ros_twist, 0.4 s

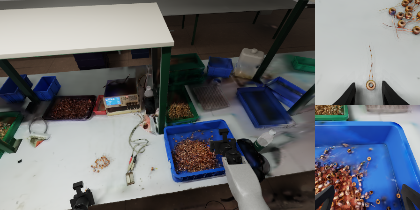R 597 -299 155, 78 -8 -62, 1 -99 14, 89. L 362 460 20, 67 30 -68, 35 -93 -7, 33. Base. Camera 158 61 975, 66 0 -75, 0 -100 0

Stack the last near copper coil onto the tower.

right_twist: {linear: {x: 0.000, y: 0.000, z: 0.000}, angular: {x: 0.00, y: 0.00, z: 0.00}}
right_gripper: {position: 0.089}
left_twist: {linear: {x: 0.013, y: 0.001, z: -0.015}, angular: {x: 0.00, y: 0.00, z: 0.01}}
left_gripper: {position: 0.034}
cmd_vel: {linear: {x: 0.000, y: 0.000}, angular: {z: 0.000}}
